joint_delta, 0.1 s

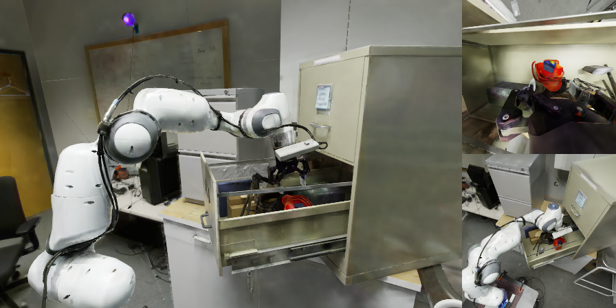R joints 12 13 -39 -91 1 111 -70, 599 -285 318, 10 -18 -98, -69 70 -20, 80. Camera -192 -533 662, 82 52 -25, 53 -85 -3

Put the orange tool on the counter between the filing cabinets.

R508490501476499524519499
